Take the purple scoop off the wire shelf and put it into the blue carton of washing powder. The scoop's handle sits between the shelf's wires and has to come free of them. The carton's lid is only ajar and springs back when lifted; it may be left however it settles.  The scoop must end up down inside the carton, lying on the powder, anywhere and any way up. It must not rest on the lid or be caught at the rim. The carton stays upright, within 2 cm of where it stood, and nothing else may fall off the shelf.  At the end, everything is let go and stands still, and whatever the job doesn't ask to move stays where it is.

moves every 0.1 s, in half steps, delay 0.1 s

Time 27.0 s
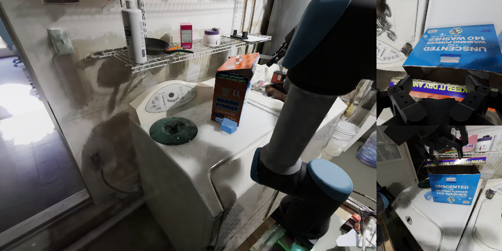C535 R599560469466580549443524421084

hold
hold
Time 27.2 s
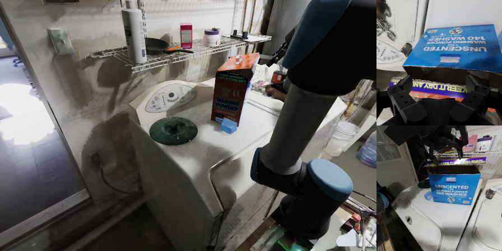C535 R599560469466580549443524421084

hold
hold
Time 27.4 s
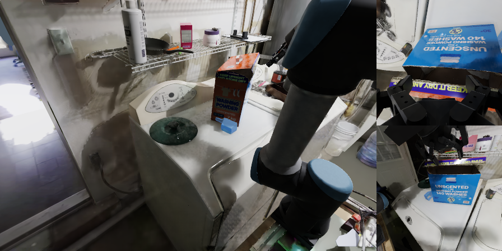C535 R599560469466580549443524421084

done
